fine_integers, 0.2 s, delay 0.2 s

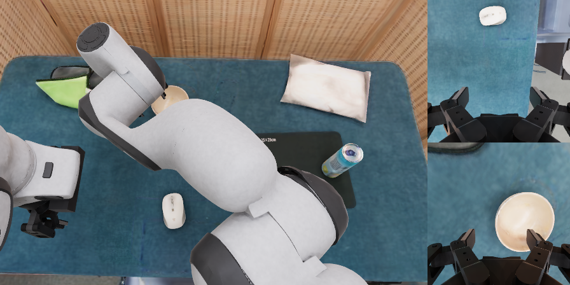R 646 166 108, 12 -14 -98, 64 -75 19, 72. L 332 258 312, 1 1 -100, -100 -2 -1, 85. Camera 227 -11 868, 37 -1 -93, 2 -100 2
64629,16636,10777,27781,10290,947,7221,33168,25812,31182,-22342,21923,21,8498

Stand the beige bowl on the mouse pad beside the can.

64722,16239,7374,27797,10315,929,3623,33169,25811,31183,-22342,21923,21,8500
